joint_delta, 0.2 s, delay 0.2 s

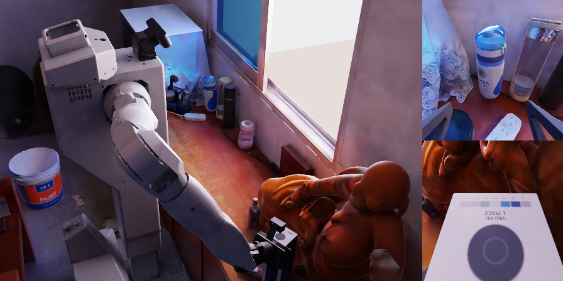R joints -27 -118 83 107 -86 30 27, 332 -614 227, 79 36 -49, 41 -91 -1, 68. L joints -24 9 37 -111 22 17 16, 435 576 155, 95 24 -18, 26 -96 6, 89. Camera -228 -1433 1293, 31 77 -56, 93 -37 0

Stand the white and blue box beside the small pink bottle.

R499498499500498503501463 L500500500500500500500501
